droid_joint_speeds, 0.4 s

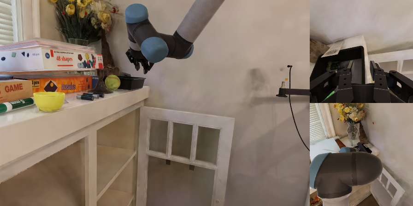R joints -228 -45 95 -182 -124 56, 506 -573 97, -5 -79 -61, -90 31 -32, 32. Camera 458 325 103, -2 -98 -18, -100 1 6

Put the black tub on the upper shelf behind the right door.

[0.00, 0.01, -0.01, 0.00, 0.00, 0.00, 0.63]
